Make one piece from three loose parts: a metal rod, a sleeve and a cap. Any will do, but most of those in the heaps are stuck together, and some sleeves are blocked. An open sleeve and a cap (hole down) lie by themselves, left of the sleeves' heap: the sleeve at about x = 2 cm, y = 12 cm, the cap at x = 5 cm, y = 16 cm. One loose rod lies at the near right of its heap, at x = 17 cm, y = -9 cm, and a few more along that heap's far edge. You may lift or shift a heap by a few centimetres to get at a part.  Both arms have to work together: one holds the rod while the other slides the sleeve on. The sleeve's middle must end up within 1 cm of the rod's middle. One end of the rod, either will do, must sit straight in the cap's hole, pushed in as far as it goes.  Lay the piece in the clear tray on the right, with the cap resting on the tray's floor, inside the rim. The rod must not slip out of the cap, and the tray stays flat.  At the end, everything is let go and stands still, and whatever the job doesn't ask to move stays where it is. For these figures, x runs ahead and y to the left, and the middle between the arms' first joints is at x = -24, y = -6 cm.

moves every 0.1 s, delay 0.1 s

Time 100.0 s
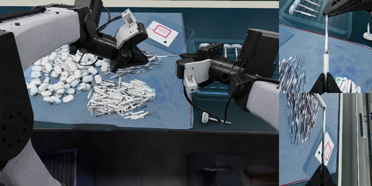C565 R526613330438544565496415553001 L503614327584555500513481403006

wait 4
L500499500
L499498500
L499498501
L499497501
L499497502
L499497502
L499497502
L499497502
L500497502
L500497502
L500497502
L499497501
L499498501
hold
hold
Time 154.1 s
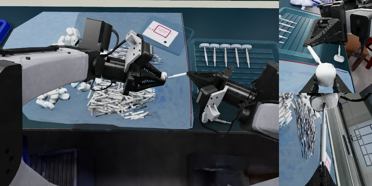C565 R530616318418514556514411543001 L513611310596528493499477403020

R501502502 L500506512501484514490
R502502502 L500507513502484515490
R502502501 L501507513502484515490
L501507514502484515490
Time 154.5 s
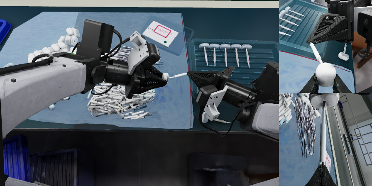C565 R530617318419515557514411543001 L514611310593537502511477403020

L501507514503485513490
R498500499 L500507515503485513490
R498499498 L499507515503488510490
R498499498 L498506514503491507490
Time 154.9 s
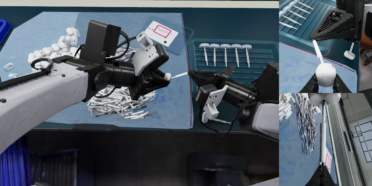C565 R531617319421517559513411543001 L515611310587548512524479405020

R498498497 L496506514503493505490
R497498497 L496505514504494505490
R497498497 L496505514504494505490
R498498497 L496505514504494504490
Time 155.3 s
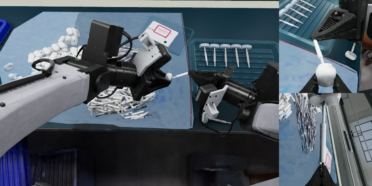C565 R531618319421517559513411543001 L516611310586549513526479406020

R498498497 L495505513504494504490
R498498497 L495504513504495504490
R497498497501497501500 L495504512504495504490
R497498497501497501500 L496503512503496503490
